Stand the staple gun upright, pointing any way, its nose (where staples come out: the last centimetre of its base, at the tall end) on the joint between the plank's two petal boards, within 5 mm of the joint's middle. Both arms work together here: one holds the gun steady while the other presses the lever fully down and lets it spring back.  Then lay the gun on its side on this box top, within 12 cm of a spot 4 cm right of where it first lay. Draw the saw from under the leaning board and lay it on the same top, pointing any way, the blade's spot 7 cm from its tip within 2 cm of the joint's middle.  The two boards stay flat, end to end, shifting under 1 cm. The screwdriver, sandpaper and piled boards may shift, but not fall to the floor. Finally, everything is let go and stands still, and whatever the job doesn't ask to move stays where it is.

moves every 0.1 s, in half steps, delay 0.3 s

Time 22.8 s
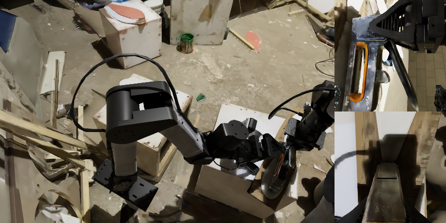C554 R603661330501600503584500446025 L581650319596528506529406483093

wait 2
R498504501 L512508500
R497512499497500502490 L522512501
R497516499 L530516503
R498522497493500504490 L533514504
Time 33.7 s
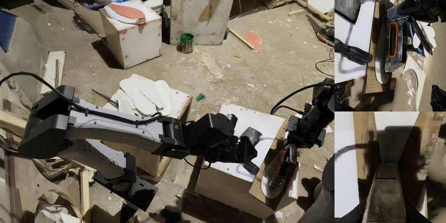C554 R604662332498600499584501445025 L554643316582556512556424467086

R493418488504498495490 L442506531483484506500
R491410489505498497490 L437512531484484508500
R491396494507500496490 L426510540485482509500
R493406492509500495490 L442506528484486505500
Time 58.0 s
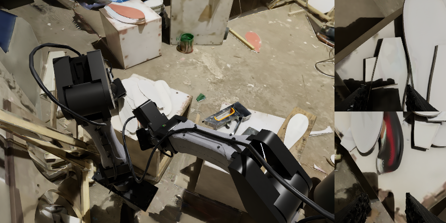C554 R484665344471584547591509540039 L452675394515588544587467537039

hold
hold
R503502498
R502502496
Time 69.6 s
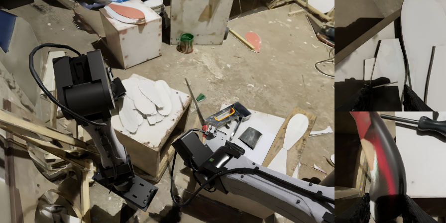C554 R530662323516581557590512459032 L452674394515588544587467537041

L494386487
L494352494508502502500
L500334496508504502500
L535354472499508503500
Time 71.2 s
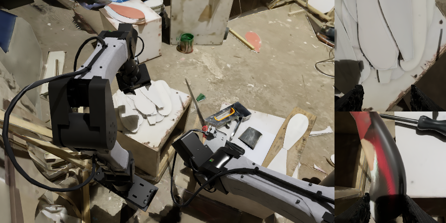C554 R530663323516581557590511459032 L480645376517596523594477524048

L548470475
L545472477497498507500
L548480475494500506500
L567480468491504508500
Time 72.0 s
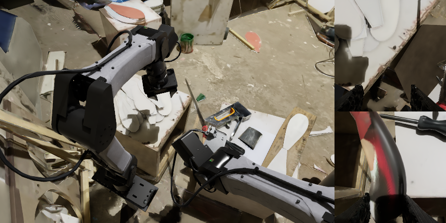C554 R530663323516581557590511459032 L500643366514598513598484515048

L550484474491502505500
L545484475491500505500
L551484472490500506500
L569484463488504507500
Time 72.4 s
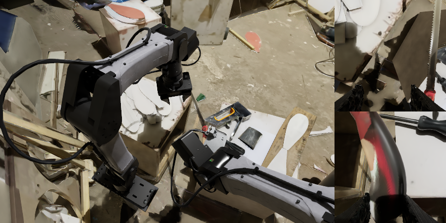C554 R530663323516581557590511459032 L510642362512599507599488511048

L550486470491504505500
L546488468490502506500
L550488463487502506500
L564490459485504507500
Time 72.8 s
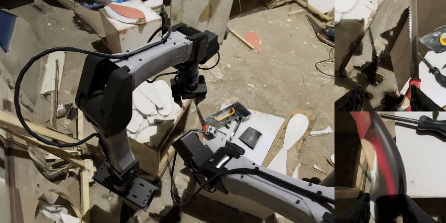C554 R530663323516581557590511459032 L520642357509600501599491506048

L559512448485504507500
L544530441485500507500
L523522453487498506500
L510536459490496503500
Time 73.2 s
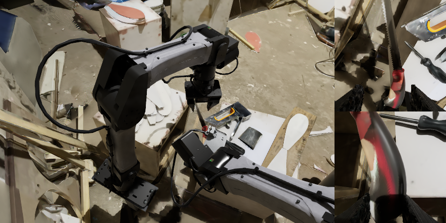C554 R530663323516581557590511459032 L529643353505600497600495502048

L505546466492494502500
L503544470494494501500
L511534479496496498500
L513528487499496494500
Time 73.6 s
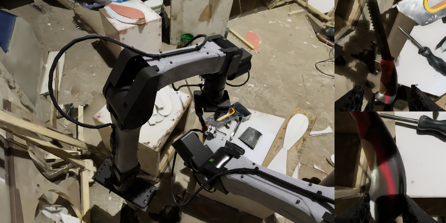C554 R530663323516581557590511459032 L533648346500600492600500500048

L512528488499496494500
L510520489499496494500
L511514491499498494500
L512512493499498494500
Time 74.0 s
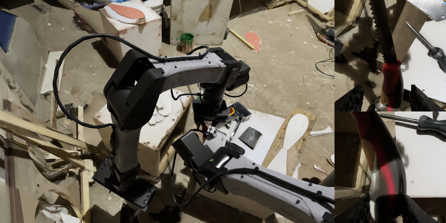C554 R530663323516581557590511459032 L532654343498600491600502501048

L508514490497498495500
L507516489
L507516489
L507514489
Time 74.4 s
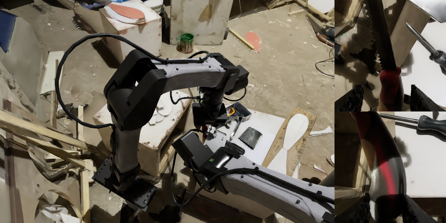C554 R530663323516581557590511459032 L533657343499600491600501501048

L508508490
L506504491
L506502491
L505502490
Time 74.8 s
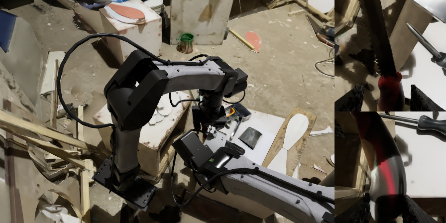C554 R530663323516581557590511459032 L533660343499600491600501501048

L504502491
L502500492
L501500495
hold
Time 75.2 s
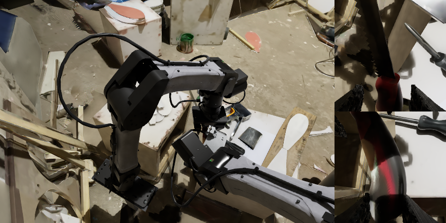C554 R530663323516581557590511459032 L533660342500600491600500502048

hold
hold
hold
hold
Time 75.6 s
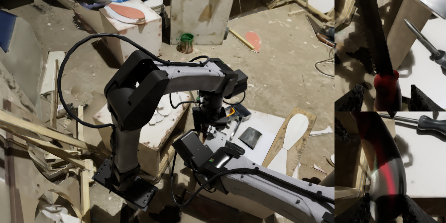C554 R530663323516581557590511459032 L534660341501599489600500502048

L500498500502500499460
L500498500502500499460
L501498502502500499472
L498498501501500502476
L498498501501500502476
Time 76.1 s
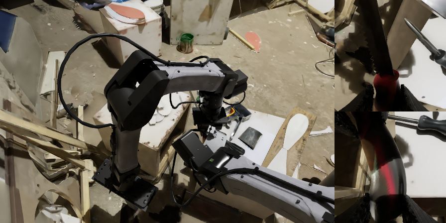C554 R530663323515581557591511459032 L534661341501599489600499503027

L498498501501500502476
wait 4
R500500500500500500520
R500500500500500500520
R500500500500500500518
hold
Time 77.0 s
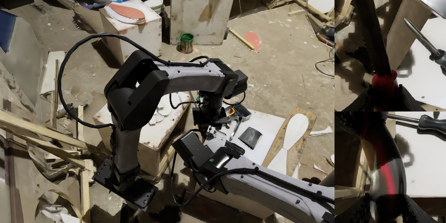C554 R530663323515581557591512459032 L534661341501599489600499503025

L499498503
L499498503
R497484488 L499498503
R495468477 L499498503
R512442469 L499498503
R527422467 L500498504
R532426476 L502498503
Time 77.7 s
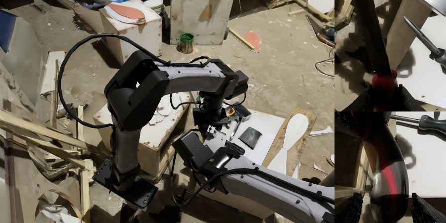C554 R530662323515581557591512459050 L534661341501599489600500502025

R545430477 L508498498502510499490
R555436476494502494500 L513500490502520499490
R567432476493500492500 L517500485501530502490
R550444479494498494500 L513502487501528502490
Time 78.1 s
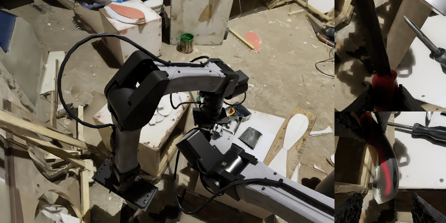C554 R531652319512580559591515461050 L534660341501599489600499502025

R556460480491494494500 L513504487502530503490
R566474478487490494500 L512504488502532503490
R582474481487490494500 L515504486502536503490
R556480480489488497500 L512504488502530503490
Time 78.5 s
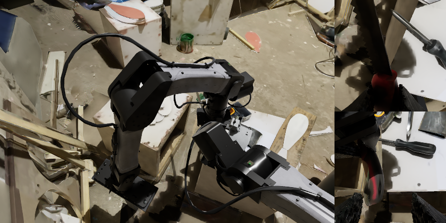C554 R540643317515579560590515458050 L536660339500599489600499493025

R551496481486482497500 L510504489502530503490
R555510483482478497500 L512502488502532503490
R574514483482480497500 L515504486502536503490
R550516482485480498500 L512504488502530503490
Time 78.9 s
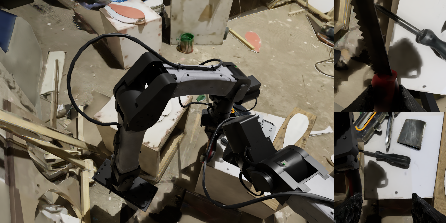C554 R552638317517579559590512457050 L539660337498599490598500480025

R542518481486474499500 L509504488502530503490
R547518485485474502500 L509504488502532503490
R564518487485476502500 L513504487502536503490
R541512491489476502500 L510504489502530503490
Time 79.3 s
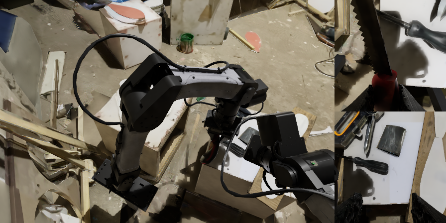C554 R565637316519581555590508458050 L542660335496600491594500467025

R534512494490470503500 L510504489502532503490
R540510497490470503500 L510504489503534505490
R559510497491472505500 L515504486503536505490
R539506502493474504500 L512504488502530503490
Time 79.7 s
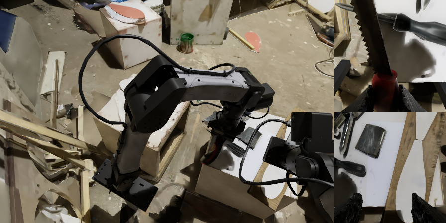C554 R578639314519584551592504460050 L544660333495600492589501454025

R536498509496472505500 L509504488502530503490
R542490515500472504500 L508504490503532505490
R562488514500474504500 L513504487503536505490
R542490512500476504500 L510506489502530503490
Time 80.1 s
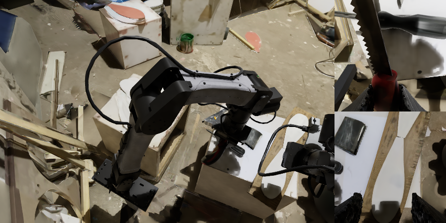C554 R590642311517587546593500464050 L546660331493600494582502442025

R542488515500474504500 L508506490500532504490
R546488514502474503500 L508504490501534506490
R566490512500476504500 L516504488503538505490
R547492511501480506500 L512504488503532505490
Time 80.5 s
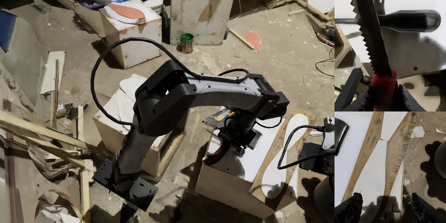C554 R601643311516589543595498469050 L549659329492600495573503432025

R514490515504480507500 L512504486503538505490
R488488514507482508500 L516506483503544505490
R482488513507486508500 L523506479504552507490
R484488512507490508500 L525506476504556507490
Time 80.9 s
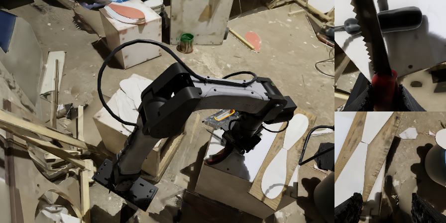C554 R612643311515590541596496473050 L552659327491600497563504422025

R487488513507492508500 L523508477504558507490
R486488511506492510500 L521510480504558507490
R488490512505494509500 L515526486502550508490
R491494508504496507500 L513536490502542508490
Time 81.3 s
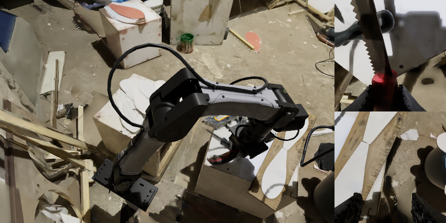C554 R612643311513590542597496478050 L556659323490599501544505410026

R495502503 L508542493503532505490
R497504499 L508532498504524502490
R502504499 L507530500504516500490
L504536502503510501490
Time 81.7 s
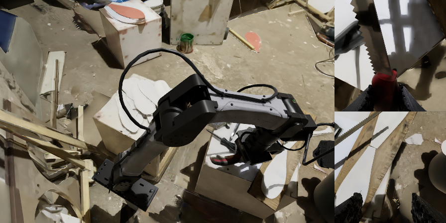C554 R610641313509589545598500480050 L559662320487599503523506403026

L502540503503508501490
L499544503501506502490
L499544503501506502490
L501544502503506501490
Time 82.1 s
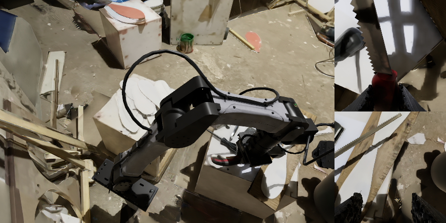C554 R610641313508589545598501481050 L560664320488599504518507402026

L501540502503506501490
L499534503503506501490
L499528503
L498524501
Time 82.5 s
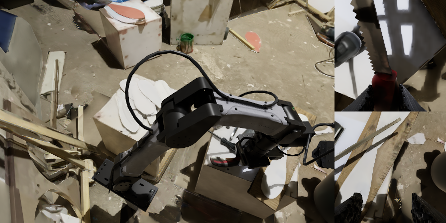C554 R610641313508589545598501481050 L560667320487599504517507402026

L497524502
L497524502
L498520501
L500512500
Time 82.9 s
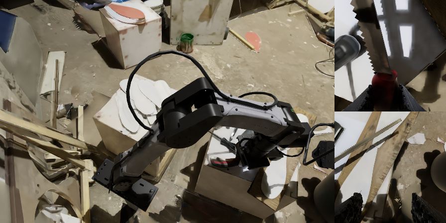C554 R610641313508589545598501481050 L560668320488599505517507402025

L502504499
hold
hold
hold
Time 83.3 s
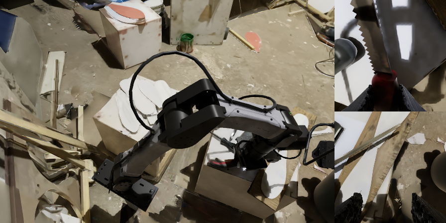C554 R610641313508589545598501481050 L560671320487599506515508401025

hold
L500504504500504500490
L500510507498508501490
L499514510501510502490
L497516511501508502490
L498520508501506502490
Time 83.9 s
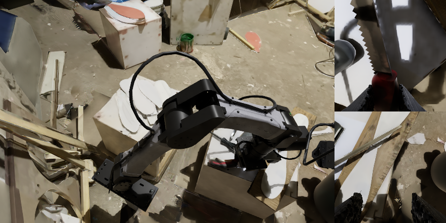C554 R610641313508589545598501481050 L560671320488599506513508401025

L500520507
L500520504
L500514504
L500510504
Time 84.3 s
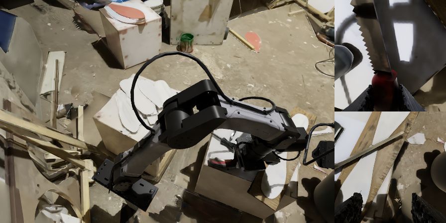C554 R610641313508589545598501481050 L560673320487599507509508401025

L500508504
L500508504
L500510504
L500508504
L500508504
L500508504
L500508504
L500508504
L499506503
L499506503
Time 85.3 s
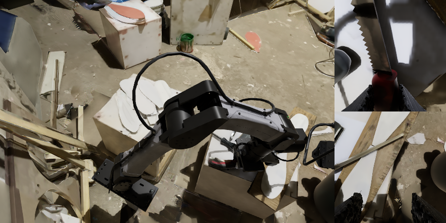C554 R610641313508589545598501481050 L560674321487599507508508401025

L499504503498498501518
L499500503498498501518
L501484502498498501516
L500460496
L498432492
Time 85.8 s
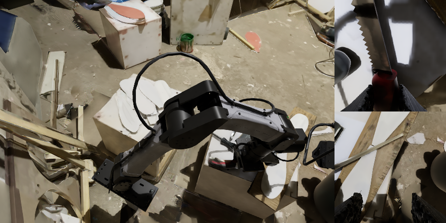C554 R610641313508589545598501481050 L560675321488599507508508401034

L494408490
L478378487
L460356484
L460372484
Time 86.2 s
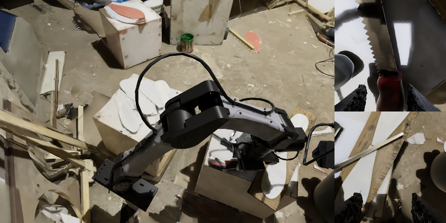C554 R610641313508589545598501481050 L560674322487599507509508401042

L471392487
L481424488
L486442488
L488446488
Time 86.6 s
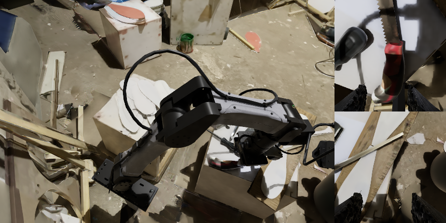C554 R610641313508589545598501481050 L558663321486599507508508401042

L491446489
L494450490
L495460491
L495480491
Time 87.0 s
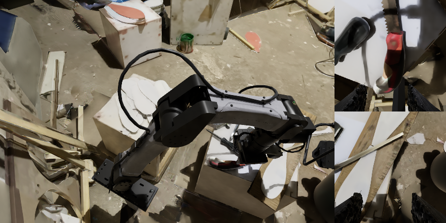C554 R610641313508589545598501480050 L557661321485599507508508401042

L495498491
L497508495
L501508497
L502508499
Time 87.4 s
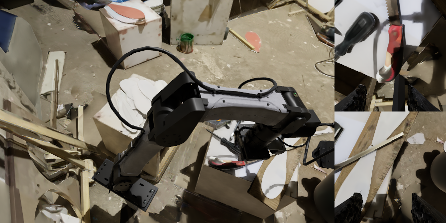C554 R610641313508589545598501480050 L556654321488599507508508401042

L502508499
L500508500
L502508499
L502508499
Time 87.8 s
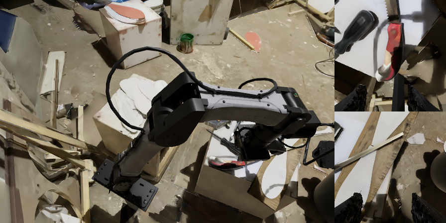C554 R610641313508589545598501480050 L556654321487599507509508401042

L500506500
L500506500
L502506499
L502506499
L500506500
L500506500
L500506500
L500506500
L500506500
L500506500
L500506500
L502504499
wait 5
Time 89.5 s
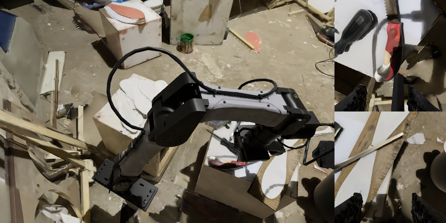C554 R610641313508589545598501480050 L556655320487599507509508401042

hold
hold
hold
hold
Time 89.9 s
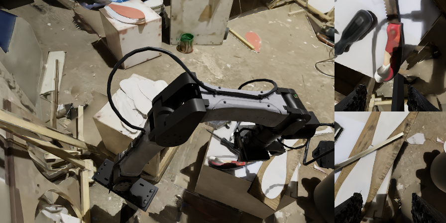C554 R610641313508589545598501480050 L556655320487599507509508401042

done
